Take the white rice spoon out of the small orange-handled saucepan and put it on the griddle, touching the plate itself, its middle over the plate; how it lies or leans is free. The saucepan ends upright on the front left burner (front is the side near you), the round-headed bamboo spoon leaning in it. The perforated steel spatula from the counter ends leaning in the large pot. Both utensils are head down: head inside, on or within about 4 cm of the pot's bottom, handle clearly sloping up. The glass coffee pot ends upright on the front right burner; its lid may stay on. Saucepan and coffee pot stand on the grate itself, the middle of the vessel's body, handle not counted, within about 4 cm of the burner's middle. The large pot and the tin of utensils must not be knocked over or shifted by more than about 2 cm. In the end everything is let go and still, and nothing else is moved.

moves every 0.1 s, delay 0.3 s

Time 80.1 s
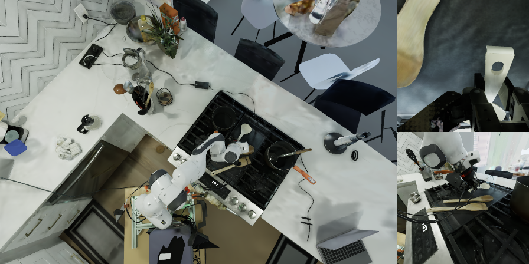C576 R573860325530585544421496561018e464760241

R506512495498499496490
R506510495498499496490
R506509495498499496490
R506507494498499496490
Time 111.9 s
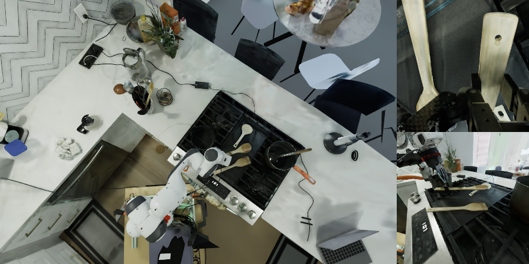C576 R536843294523597508466500594024e440747207

R454467516499500503490
R458472515
R459476515499500502490
R458478516500500503490
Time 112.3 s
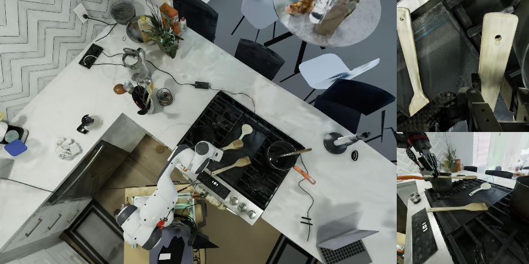C576 R522832298519598507466500594024e435746200

R456479516
R455480517500499503490
R452481517500499503490
R451482518501499504490
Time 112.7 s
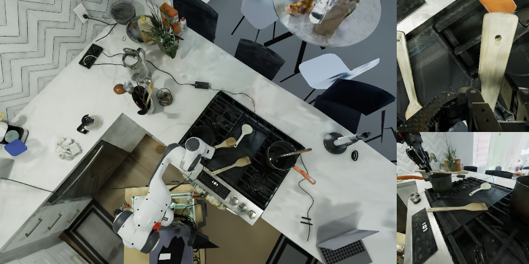C576 R508825300518598505466501594024e432747195

R449484519501500504490
R448486518501500505490
R448488518501500504490
R449493518501499504490
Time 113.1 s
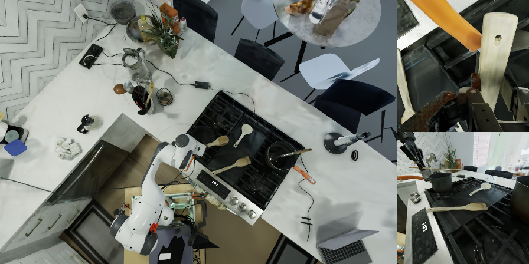C576 R497822302518598504466502594024e430747192

R453497517501499504490
R458500515501499504490
R464502513501500504490
R472503510502500504490
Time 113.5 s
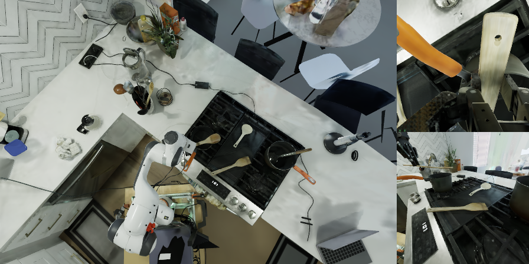C576 R483819305517599503466503594024e428748190

R476504509502500504490
R478505508502499504490
R479505508502499504490
R480505509502499503490
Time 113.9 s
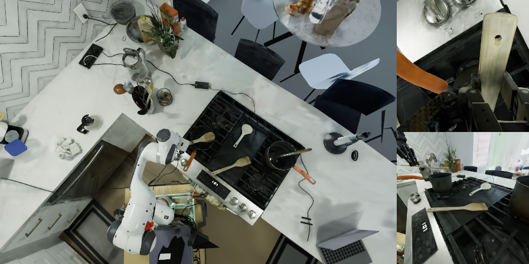C576 R474820307516599503466503594024e427748190

R481504510502499503490
R481504510502499503490
R482504511503499504490
R484503511503499504490
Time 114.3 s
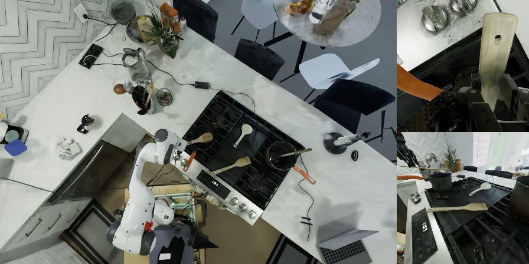C576 R471821307516599502466503594024e427748189

R487502510503499503490
R489501510503499503490
R490500511503499503490
R490500511503499503490
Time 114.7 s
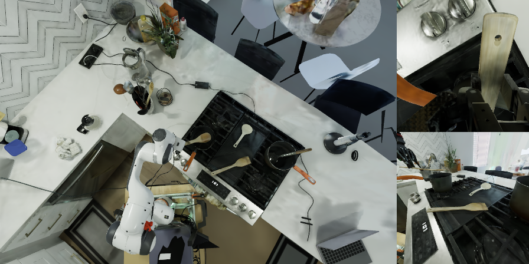C576 R469822307516599502466504594024e427748189

R490500511503499503490
R492500510503499502490
R496500507
R500500504
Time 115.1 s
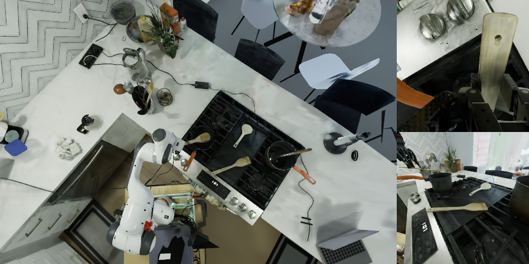C576 R468822307515599503466503594024e427748189

R502501502
R502501501
R502501500
R502501500
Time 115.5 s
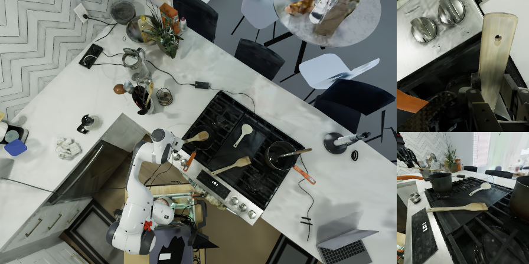C576 R466822310513599505466500594024e426748189

hold
hold
hold
hold
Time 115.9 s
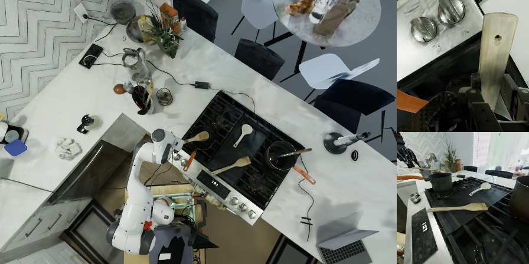C576 R466822309513599505466500594024e426748189

hold
hold
R503501502499500503490
R506503503498500506490
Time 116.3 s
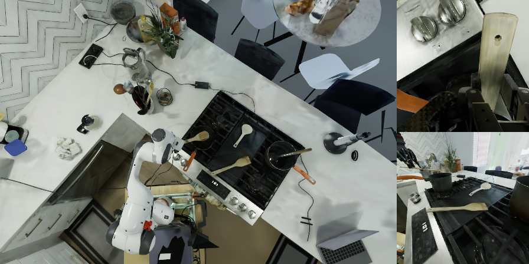C576 R466823309513599505465500594024e426748189

R512505504496500511490
R517506506494500515490
R522508507492501519490
R523508508490501521490
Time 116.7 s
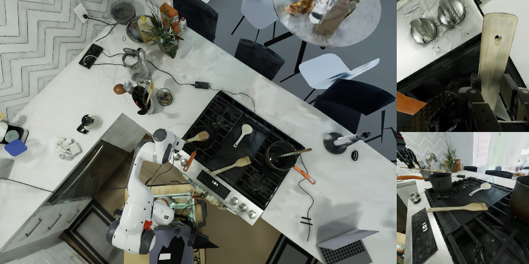C576 R467824310509599505465499594024e427748192

R518505508491500516490
R516504508491500514490
R512503507492499513490
R511501506492499513490
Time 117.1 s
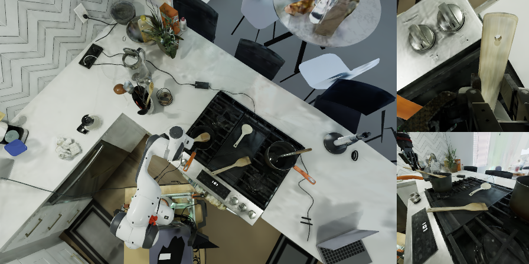C576 R473827311491600500466497594024e432747200

R509499504494500510490
R509500502494500509490
R507501501494500509490
R506501500494500509490
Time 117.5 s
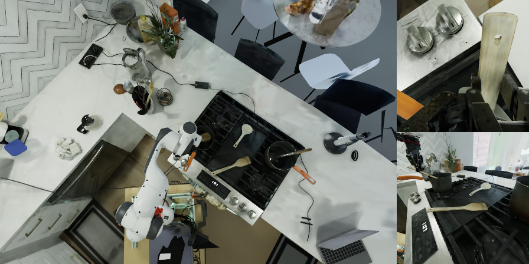C576 R476829313480598495465498594024e436746209

R506500500494500508490
R506500499494500508490
R505500499494500507490
R503499499494500506490
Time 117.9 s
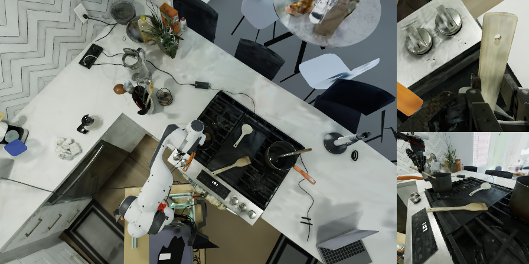C576 R478830314474596493466497594024e438747214

R501498498495500504490
R500497498496500503490
R499496497496500502490
R498496496497500502490
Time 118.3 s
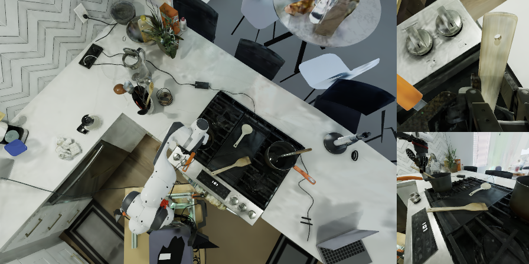C576 R480831315469595491466498594024e440747218

R498496496497500502490
R499497497497500501490
R499498498
hold
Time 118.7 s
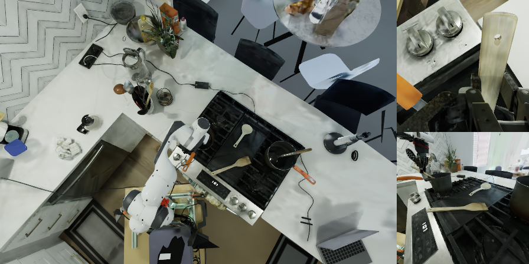C576 R480831315468594490466498594024e441748220

hold
R499500500500500499521
R500500500500500499521
R501500499500500499521
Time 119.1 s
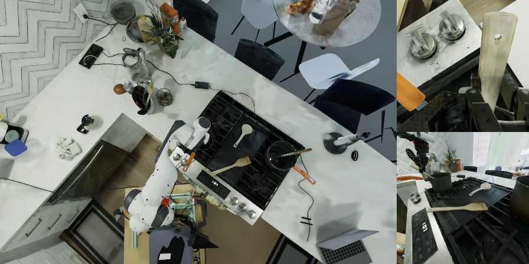C576 R480830314467593488465500594024e441748220

R501500499500501499512
R502500499
R502500499
hold
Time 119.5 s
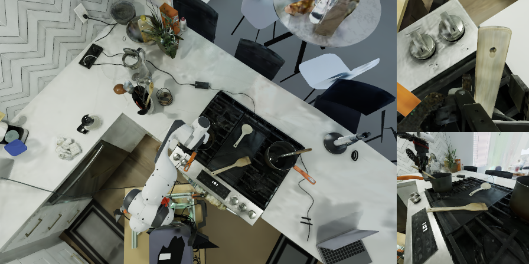C576 R479830315466593488465500594045e441748221

hold
hold
R502489500500500499509
R504479501500500499509
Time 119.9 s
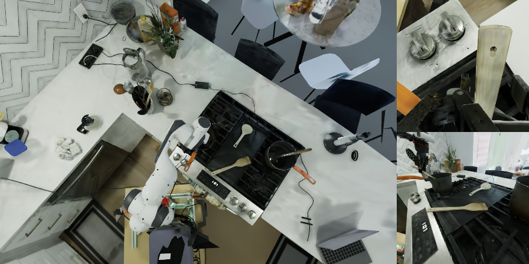C576 R480830314466593488465500594044e441748221

R495462503500498499506
R485450504500497498500
R466446508501495496500
R450448510501493495500
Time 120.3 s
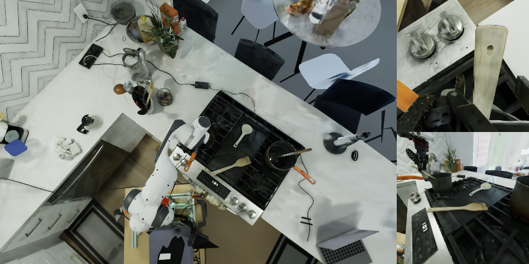C576 R480828315467594488466500594053e441748220

R445459509501493495500
R447470507500493495500
R453479506500494495500
R468488503500496496500
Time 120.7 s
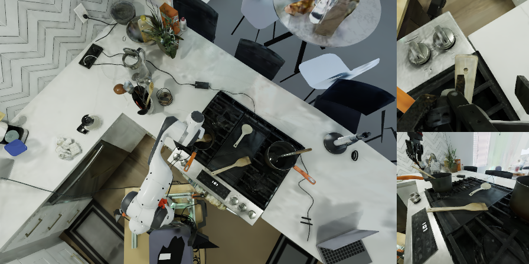C576 R468811319470595489461499592053e439747218

R469492503500496497500
R466493503500496497500
R459493504501496496500
R466494503501497497500
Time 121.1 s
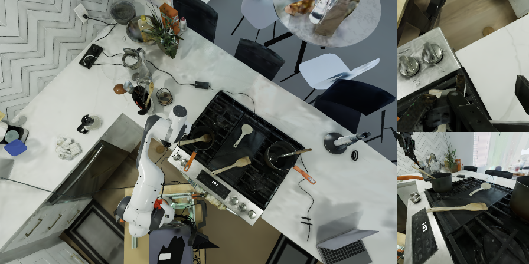C576 R455806321474596489457499590053e436747215

R464496504502497496500
R463498505503496496500
R458500507503496496500
R466501506503497497500
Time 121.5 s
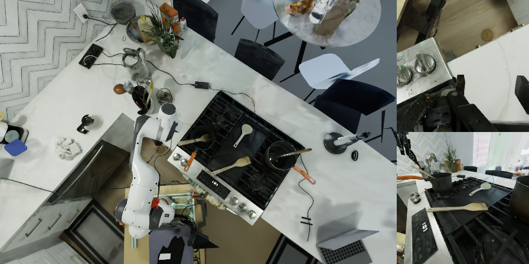C576 R444803322477596488453500589053e434746214

R465504506503497496500
R464505506504497496500
R458507506504497496500
R466507504504497497500
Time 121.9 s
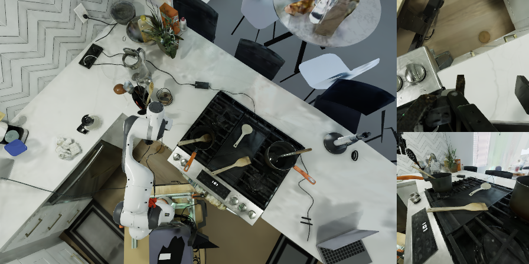C576 R433802324479597488451500587053e433746213

R465508503504497497500
R464509504504497497500
R459510505504497497500
R466509503504498497500
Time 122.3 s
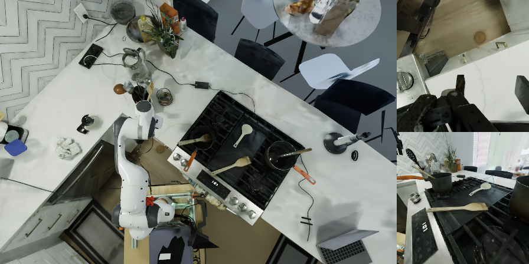C576 R421803326481598490448499585053e432746213

R465510504504498497500
R463511505504497497500
R459513506504497497500
R467512505503497497500
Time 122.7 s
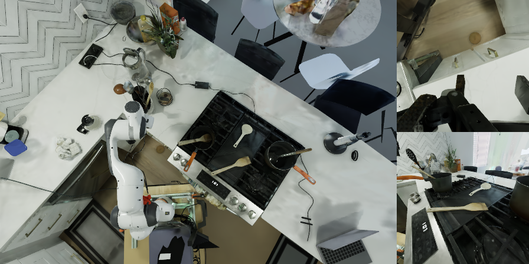C576 R409804327484598492445497584053e430746213

R465514506503497497500
R463515508504497497500
R458516510504497497500
R466514508503498497500
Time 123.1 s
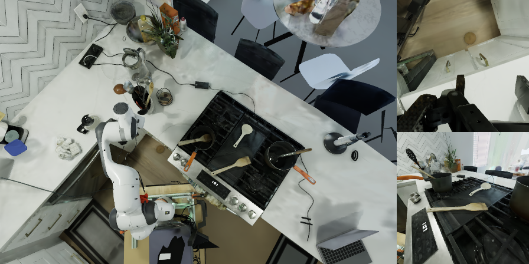C576 R397805328486599495443496582053e429747213

R464515508503498498500
R463514510504497498500
R458514511504497498500
R465512510503497498500
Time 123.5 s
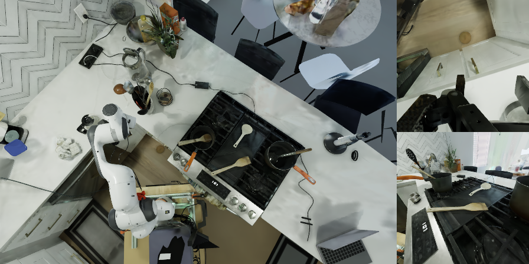C576 R386808329488599497441495581053e427747215

R463512510503497498500
R460511513504497498500
R455512514504497498500
R462510512503497499500
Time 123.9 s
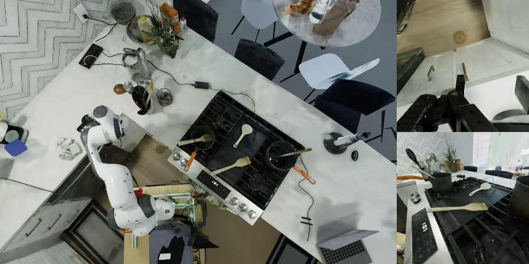C576 R375811329490599500439494579053e425747217

R460511513503497499500
R459512514503497499500
R454513515503496498500
R461511513503497499500
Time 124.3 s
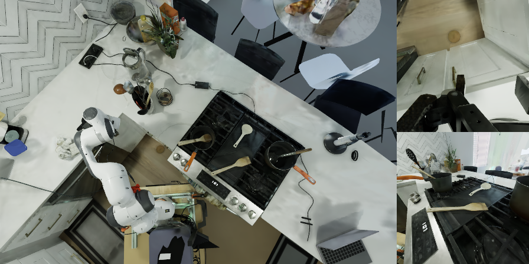C576 R365814331491600502437493577053e424748221

R459512513503497499500
R458512514503497499500
R453513514503496499500
R460511512502497500500
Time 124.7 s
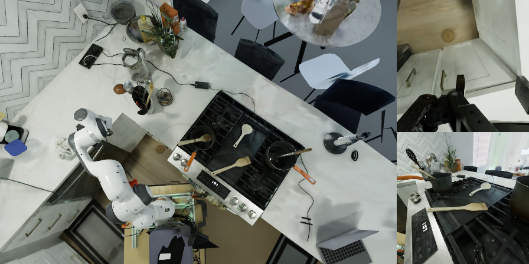C576 R353817333494600505434492575053e421750227

R458512513502496500500
R456513514503496500500
R451514515504496500500
R458512512503497500500
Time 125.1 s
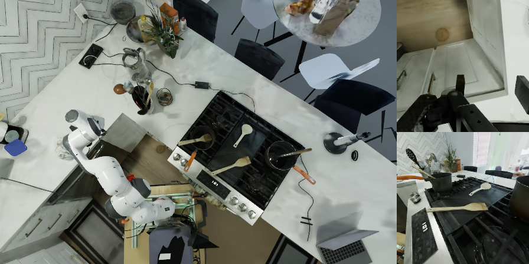C576 R343820334495600507432491573053e418752232

R456513512502497500500
R455513513502496500500
R451514514503496500500
R459513511502496500500
